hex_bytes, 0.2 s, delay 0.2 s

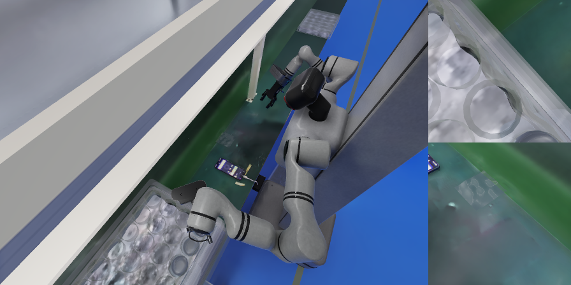R 296 876 929, -47 87 -18, -35 0 94, 64. L -44 768 210, -7 98 19, 94 0 35, 63. Camera 1006, 0 81 59, 100 0 0

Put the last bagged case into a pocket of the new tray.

80080080080080080001185D8277137F27F5818000
